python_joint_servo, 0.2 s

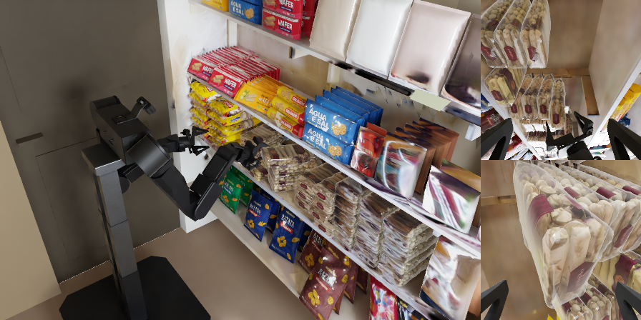R joints -28 -3 11 -98 -111 -56 -32, 690 -123 202, 91 -9 -41, -40 9 -91, 100. L joints -2 -3 -1 116 92 24 -19, 554 142 201, 93 -36 -1, 0 -1 100, 89. Torso joints 40. Base. Camera -365 -1431 1321, 48 67 -56, 81 -58 0
right.servo_j([-0.483, -0.054, 0.187, -1.704, -1.945, -0.977, -0.563])
right.gripper.move(0.100)
left.servo_j([-0.032, -0.046, -0.023, 2.017, 1.607, 0.415, -0.331])
left.gripper.move(0.089)
torso.move(0.040)
base.move(0.000, 0.000, 0.000)

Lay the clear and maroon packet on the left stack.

right.servo_j([-0.413, -0.003, 0.244, -1.704, -1.886, -0.770, -0.529])
